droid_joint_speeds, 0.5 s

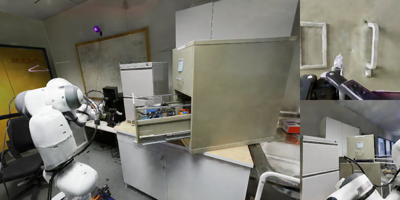R joints 10 -4 40 -130 -66 87 36, 456 155 255, 52 -82 -25, -17 19 -97, 83. Camera -153 -537 639, 80 54 -26, 54 -84 -6

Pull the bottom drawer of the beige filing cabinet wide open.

[-0.03, 0.00, 0.02, 0.00, 0.00, 0.00, 0.00, 0.00]
